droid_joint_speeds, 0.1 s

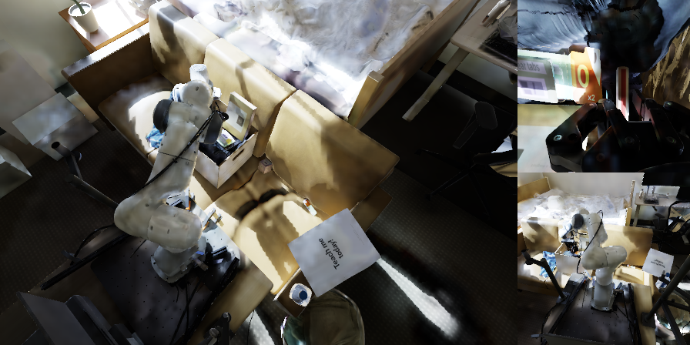R joints 27 67 22 -72 -24 131 51, 524 489 -93, -7 -1 -100, -5 100 -1, 34. Camera 47 -350 1056, 33 31 -89, 68 -73 0

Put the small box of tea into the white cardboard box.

[-0.02, -0.06, 0.01, -0.06, 0.01, -0.01, 0.00, 0.61]
